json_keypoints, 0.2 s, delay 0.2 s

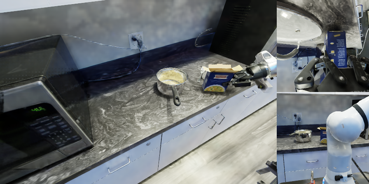R 571 -145 66, 52 73 -44, -81 58 1, 45. Camera 325 463 469, 69 -29 -66, -45 -89 -8
{"arm": {"points": [508.5, -233.2, 118.3, 597.3, -164.2, 65.4, 544.6, -126.2, 66.2]}}

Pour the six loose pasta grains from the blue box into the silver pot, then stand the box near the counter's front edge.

{"arm": {"points": [514.5, -184.4, 223.4, 585.9, -105.9, 165.7, 566.4, -89.0, 170.6]}}
